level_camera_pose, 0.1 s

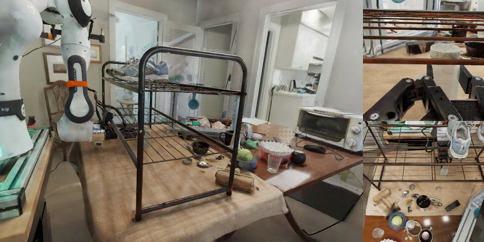R -179 281 911, 89 8 44, 45 -1 -90, 40. Camera 358, 1 23 97, 100 -7 0
R455570478589508544545499410040

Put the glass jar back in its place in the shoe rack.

R455571478589510544544500410001
